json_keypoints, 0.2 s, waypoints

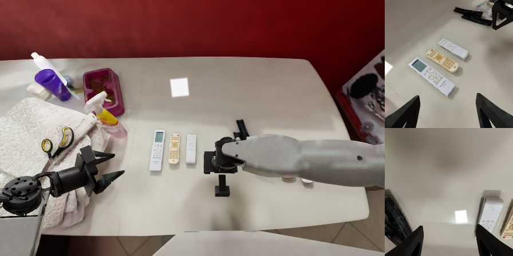R 332 -31 138, 9 0 -100, 1 100 0, 56. L 309 287 255, 47 -67 -58, -82 -57 0, 61. Base. Head 0 64. Camera 161 58 811, 43 0 -90, 0 -100 0
{"right": {"points": [321.9, -30.1, 257.3, 331.8, -68.6, 137.9, 332.9, 7.4, 137.7]}, "left": {"points": [252.4, 366.9, 324.5, 275.6, 263.7, 254.8, 341.7, 310.2, 254.9]}, "base": [0.0, 0.0, 0.000], "head": [0.000, 1.125]}

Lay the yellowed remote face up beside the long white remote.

{"done": true}
